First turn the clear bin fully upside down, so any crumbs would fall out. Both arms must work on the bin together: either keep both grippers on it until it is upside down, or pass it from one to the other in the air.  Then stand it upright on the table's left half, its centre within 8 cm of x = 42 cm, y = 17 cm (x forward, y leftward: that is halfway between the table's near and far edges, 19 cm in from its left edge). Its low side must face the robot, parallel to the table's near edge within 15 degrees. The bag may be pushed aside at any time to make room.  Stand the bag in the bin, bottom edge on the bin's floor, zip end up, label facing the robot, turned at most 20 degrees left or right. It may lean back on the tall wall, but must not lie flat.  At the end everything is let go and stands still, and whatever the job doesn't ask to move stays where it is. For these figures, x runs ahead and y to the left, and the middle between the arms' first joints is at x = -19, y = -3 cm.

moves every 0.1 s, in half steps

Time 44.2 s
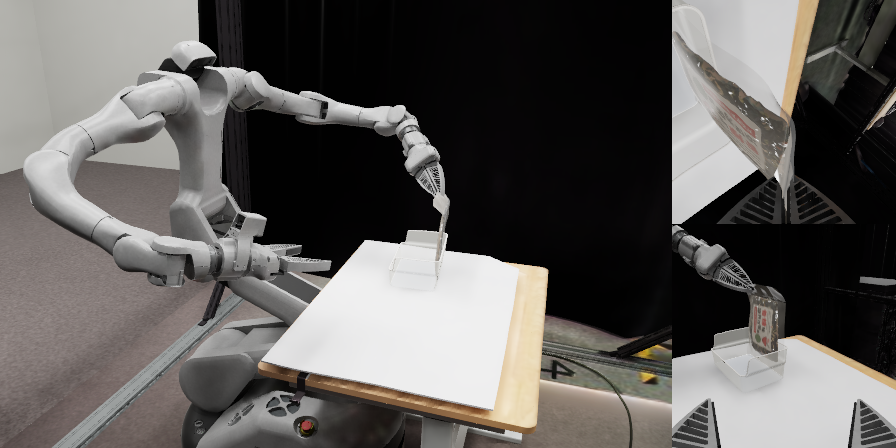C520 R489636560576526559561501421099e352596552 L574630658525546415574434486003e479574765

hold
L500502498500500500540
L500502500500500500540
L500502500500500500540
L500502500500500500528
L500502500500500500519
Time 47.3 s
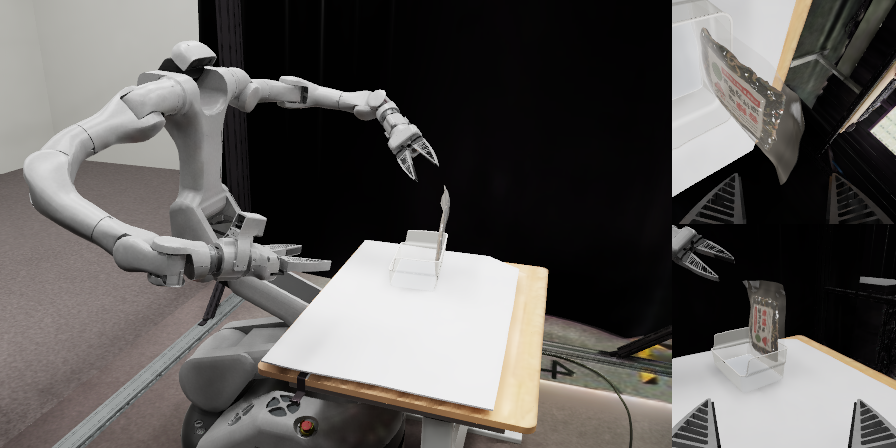C520 R489636560576526559561501421099e352596552 L565617675533541415577436499065e461563776

L479518509498496509500
L483510508499496506500e472546514
L487504505e472550512
L492494502497496503500
L495488503496496501500
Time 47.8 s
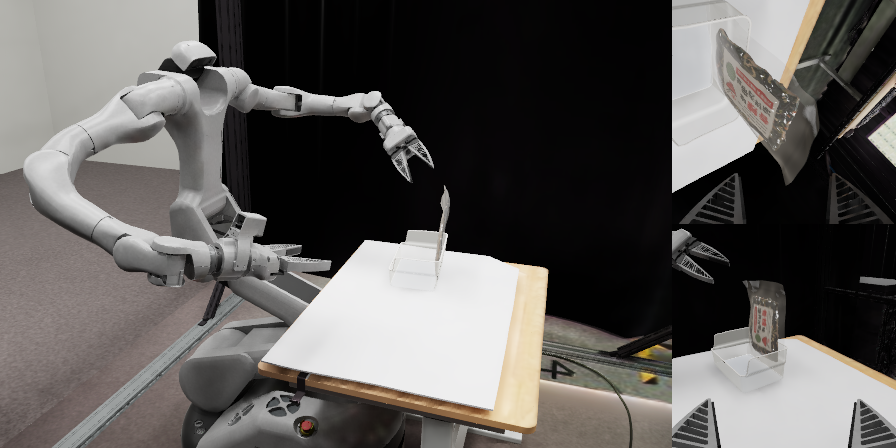C520 R489636560576526559561501421099e352596552 L562617677535541416579438502065e455571779

L491496504497496503500
L489502504
L489500504498498502500
L489498504498496502500
L489500504
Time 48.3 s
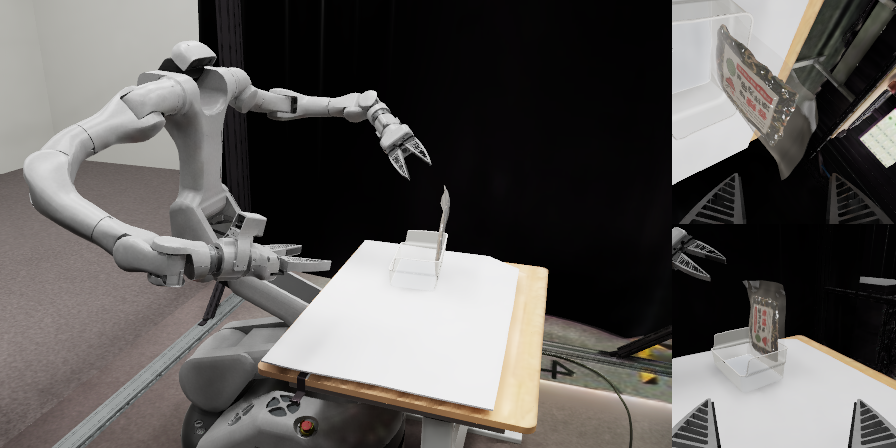C520 R489636560576526559561501421099e352596552 L560616678536540416579439506065e452574780

L489502504499498504500
L491498504499496504500
L492498502
L494502499
hold
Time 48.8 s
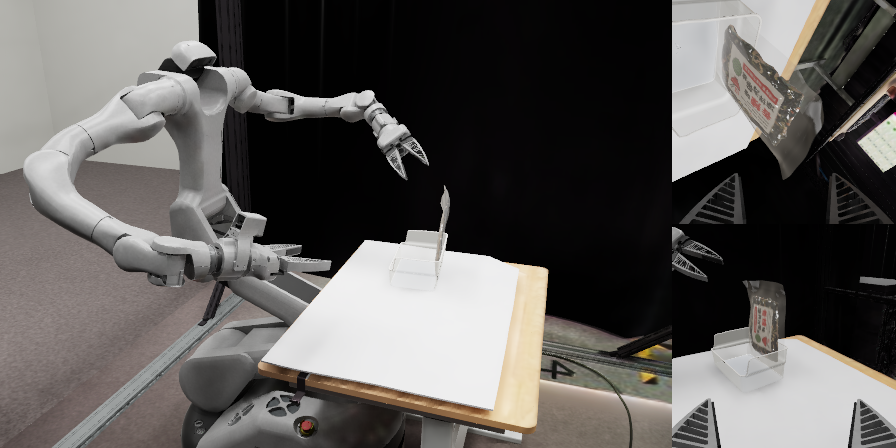C520 R489636560576526559561501421099e352596552 L559616679537540416580441508065e449575781

hold
hold
hold
hold
hold
